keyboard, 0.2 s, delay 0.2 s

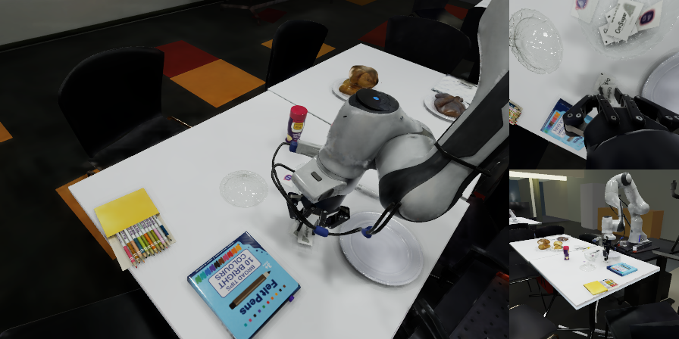R 164 570 384, -9 100 0, 98 9 -20, 34. Camera 597, 5 71 70, 100 -7 0

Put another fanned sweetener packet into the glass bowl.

> d7 r4 w28 e3 l1 x34
